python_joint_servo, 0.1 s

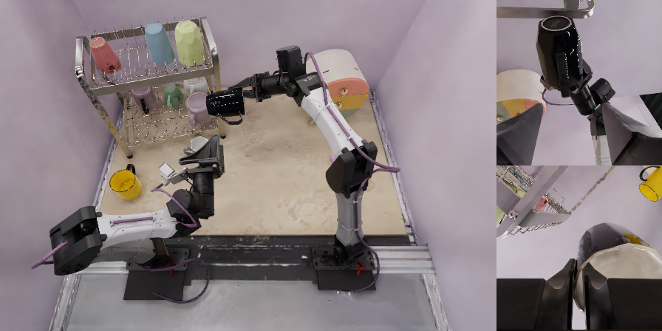R joints 25 120 127 -41 -44 105, 433 52 342, 25 87 -42, -71 -12 -69, 8. L joints -64 65 24 69 -66 -69, 253 100 317, 98 6 18, -19 7 98, 67. Camera -169 15 954, 49 -1 -87, 0 -100 1
right.servo_j([0.435, 2.100, 2.214, -0.713, -0.759, 1.840])
right.gripper.move(0.008)
left.servo_j([-1.122, 1.130, 0.424, 1.196, -1.144, -1.199])
left.gripper.move(0.067)

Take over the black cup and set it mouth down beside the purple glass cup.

right.servo_j([0.436, 2.088, 2.206, -0.702, -0.771, 1.836])
right.gripper.move(0.000)
left.servo_j([-1.120, 1.147, 0.436, 1.119, -1.144, -1.204])
left.gripper.move(0.068)
